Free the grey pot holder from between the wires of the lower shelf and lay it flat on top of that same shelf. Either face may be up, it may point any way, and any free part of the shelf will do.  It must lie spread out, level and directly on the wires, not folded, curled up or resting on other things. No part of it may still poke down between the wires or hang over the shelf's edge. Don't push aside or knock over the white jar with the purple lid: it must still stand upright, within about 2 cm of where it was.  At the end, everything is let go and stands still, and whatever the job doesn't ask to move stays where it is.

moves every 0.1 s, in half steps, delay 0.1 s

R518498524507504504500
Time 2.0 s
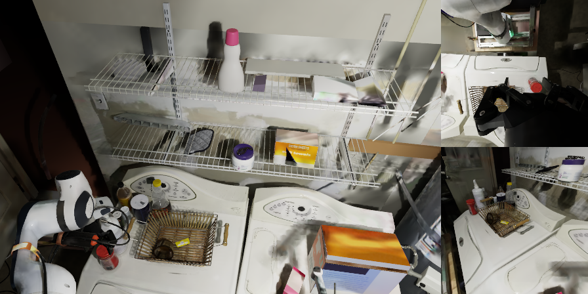C543 R396760380506598481402509517084e418698277

R537494548515506506500
R553492569522510510500
R567492581524510511493
R570492582524508509493
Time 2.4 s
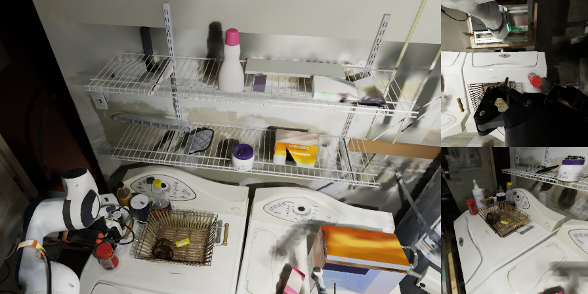C543 R401759388501599489402503522083e418698277

R570492582524508509495
R570492582525508507500
R570492584525508507500
R570494584525508507500
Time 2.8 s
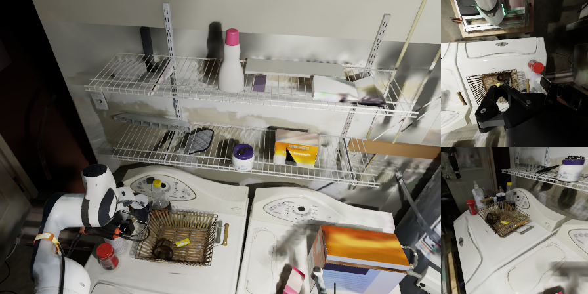C543 R410757400495600502404495527077e419698279

R568494583525508507493
R568494583524508509493
R566494585526508509495
R564492584526508511500
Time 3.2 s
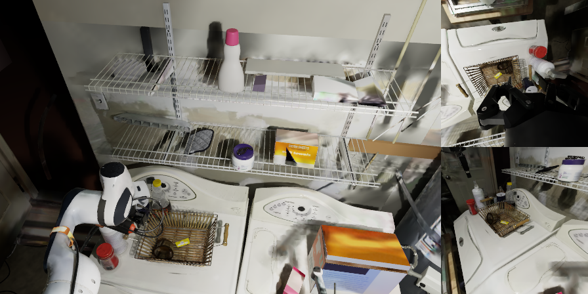C543 R420756412492598516406488531070e419697281

R561492586525508513500
R559492585525508513500
R561492586525508513494
R561490588525508513494
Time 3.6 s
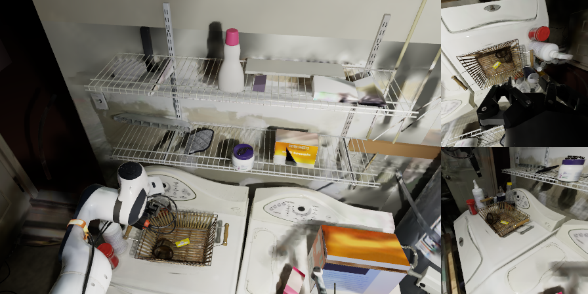C543 R429755423488595529408478534069e421696285

R561490588525508513495
R563488588525508513500
R562486590526508511500
R563484593526508511500
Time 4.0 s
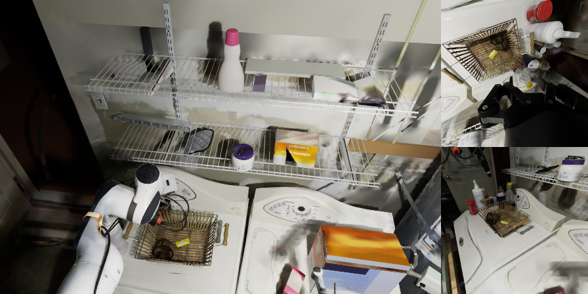C543 R438754435485590541412469535064e423694290

R563482594526508511493
R565482595526508511493
R564482597526508511495
R564482597526508511500
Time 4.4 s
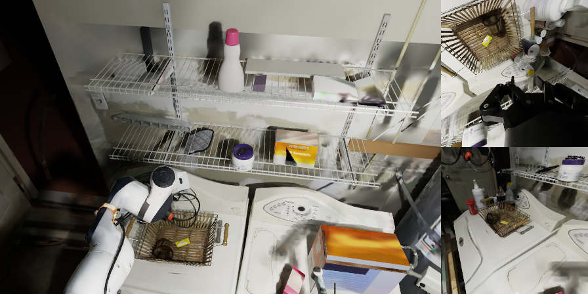C543 R447752446483583553416459536057e426693297

R562482598526508511500
R561482600526508511500
R561482600528508510493
R563482601528508510493
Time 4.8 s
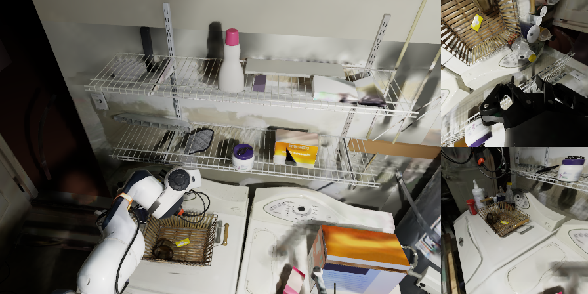C543 R456751458481574564421450535055e428693306

R565484601526508509500
R565482601527508508500
R566482604527508508500
R566482604527508508500
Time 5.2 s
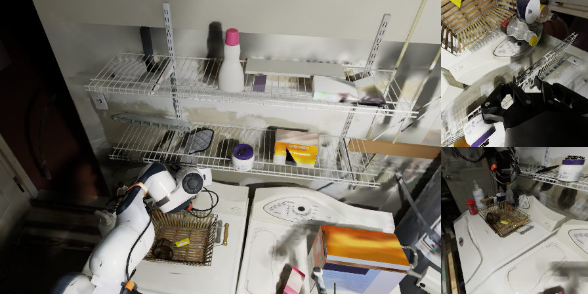C543 R465749469480564574426441531050e431693315

R568482604527510508494
R570480605528510506494
R567482602528510506495
R554484582520508502500
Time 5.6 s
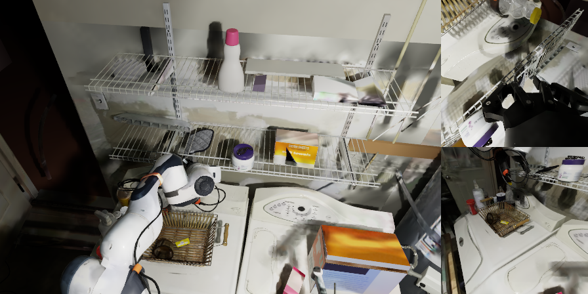C543 R473748481480553582431433527044e433695326

R548486572518508501500
R545484562516508500500
R542482557516506500500
R542484551515506500500
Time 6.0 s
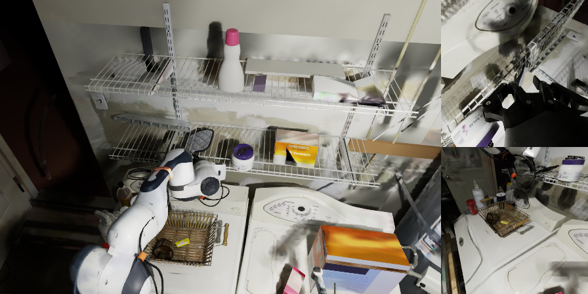C543 R478747489481547586434429524043e434697334

R540486544513506499500
R535488539510504501500
R530488535508504500500
R528488533508504500500
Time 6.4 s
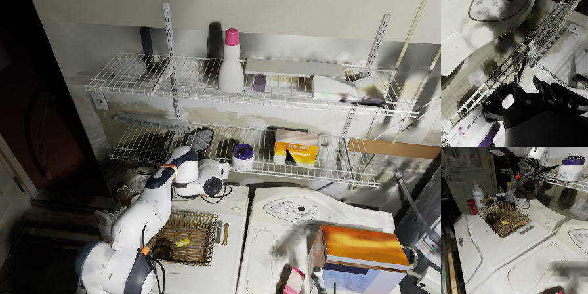C543 R481747493483543589435427523043e435699338

R527488530509502498500
R525488530511502499500
R522490525509502498500
R517490519506502500500
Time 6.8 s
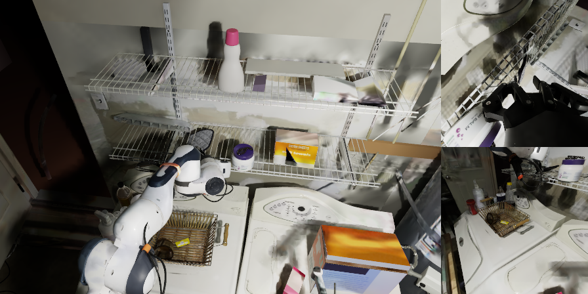C543 R483746495484541590436426521043e435700340

R514490516
R511490513
R511490513
R511490511
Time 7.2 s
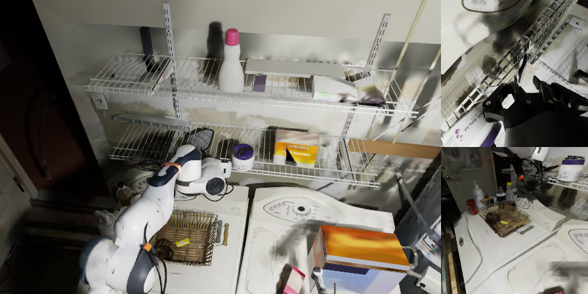C543 R484746496484540590436426521043e436700341

R509492511
R508496508
R503498505
hold
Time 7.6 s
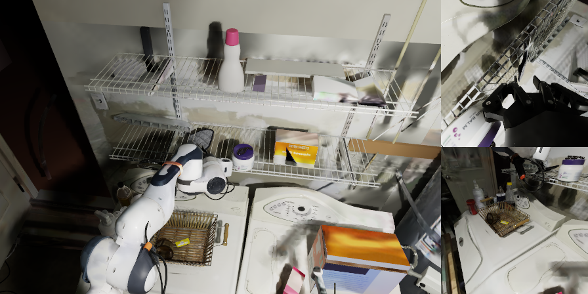C543 R485745497485539591436426521043e436701342

hold
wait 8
R501508513
R501514527
R501522542
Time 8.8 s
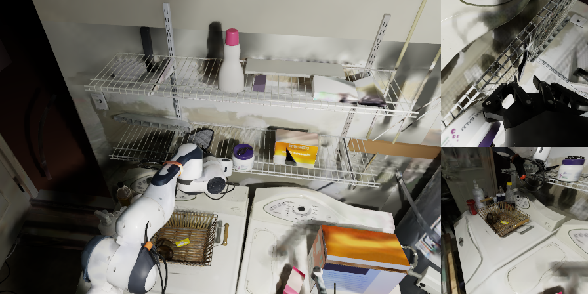C543 R485745498484539591436426520043e436702343

R503526555
R503526555
R502522552
R501516550
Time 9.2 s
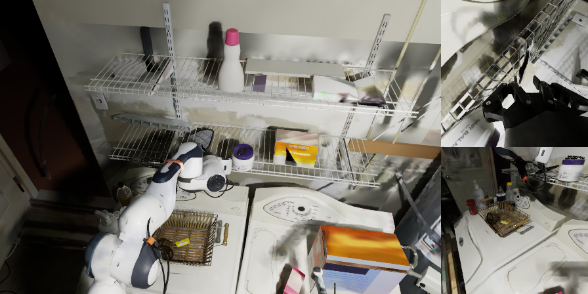C543 R484749504484539591436426520043e437704348

R500512546
R500508546
R500508546
R502506536
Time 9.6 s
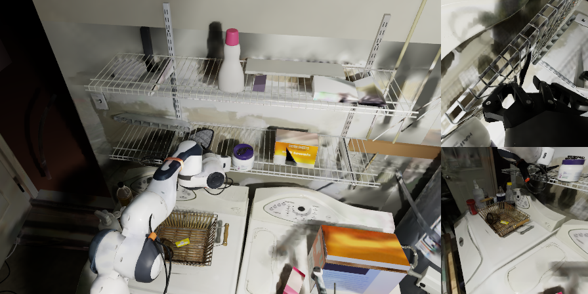C543 R483750509483539591435427519043e437707352

R505504526
R505502518499504502460
R507500512499504502460
R506500510499504502460
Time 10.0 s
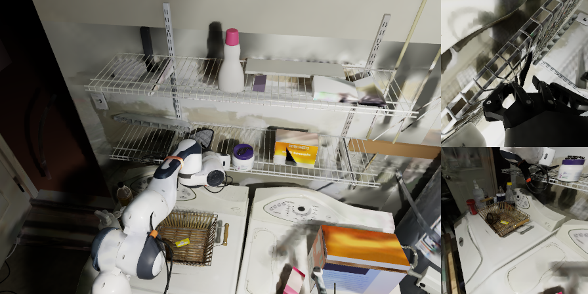C543 R483751511483539591435426519031e437708354

R505502505500504500469
R503502503498502499478
R502502501499502498486
R502504499498502499493
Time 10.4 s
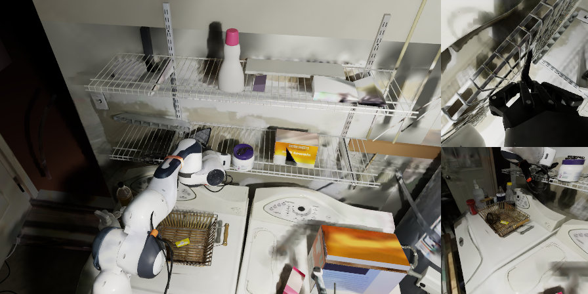C543 R483750512483538591436426519007e437709355

R504506499498502499493
R504506499498502499493
R504506499
R504506499
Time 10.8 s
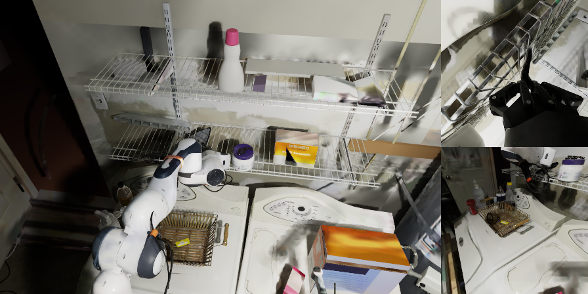C543 R483750512483538591436426519007e437709355

R504506499
R504506499
R509478498504502499493
R511448497510502501493
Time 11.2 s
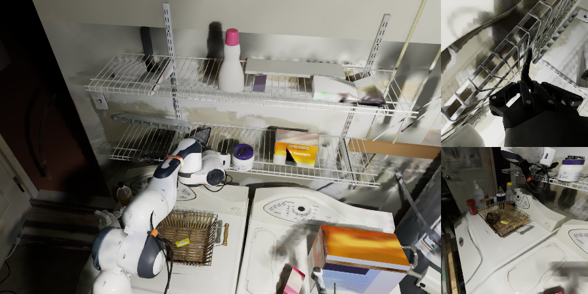C543 R483750512483538591436426519007e437709355

R516420496515502506493
R519396493520504512494
R516398488520508526494
R507408483518508538495
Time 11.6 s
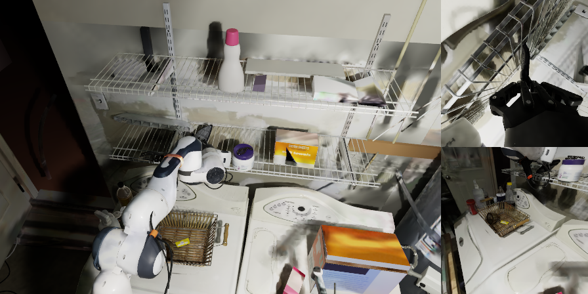C543 R485743513485534593439423518006e438709354

R495420482516508548495
R486426482515508552495
R483428481514506554495
R477428479514506554495
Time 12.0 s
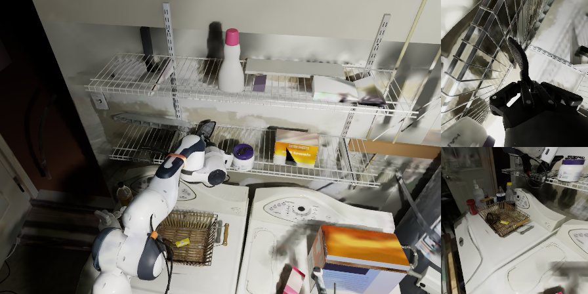C543 R487738513486527595460411519006e438708353

R475428476514506554495
R477426473515506556495
R479434471513504541495
R481442472511500526495
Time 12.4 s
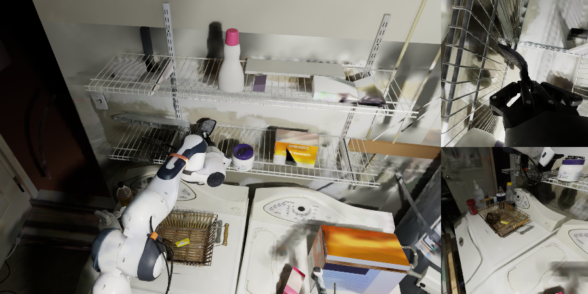C543 R486734513486520597483403518006e438707352

R480452474511496513495
R475462476508494508495
R475470478509494507495
R473472478507494506495
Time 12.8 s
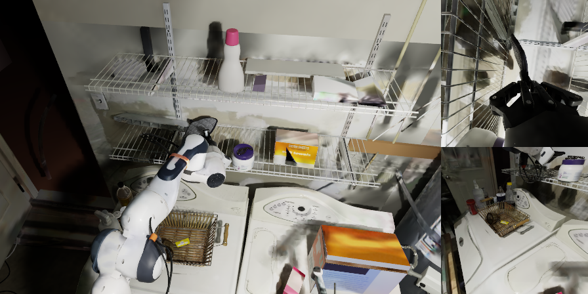C543 R486731512486518597488402517006e438706351

R477474479507494504495
R482480483506494500495
R489488489504494499495
R495498495
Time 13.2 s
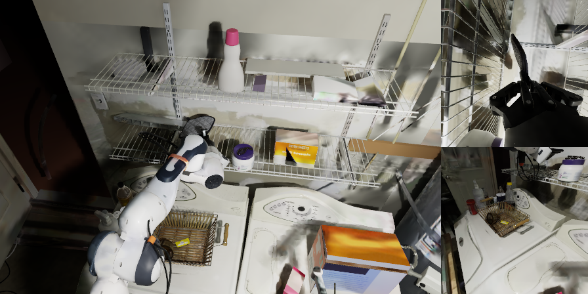C543 R483727510485515598490401514006e438704348

R499504502
R501506504
R502504507
R502502507
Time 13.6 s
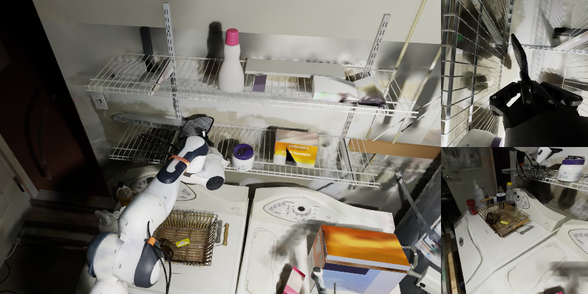C543 R483727509483515597489401514006e438704347

R502500507
R502500507
R502500507
R502500507
R502500507
R501526498501510511495
R501552490501520519495
R503572480498526520495
R506586472494526515495
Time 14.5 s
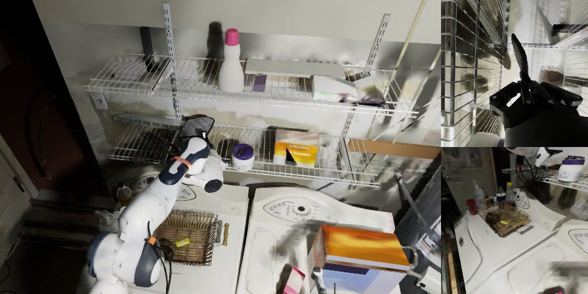C543 R483732509488512599498401511006e437704347

R511576470489516501495
R517564469486510490495
R521550470485504486495
R524542474486504484495
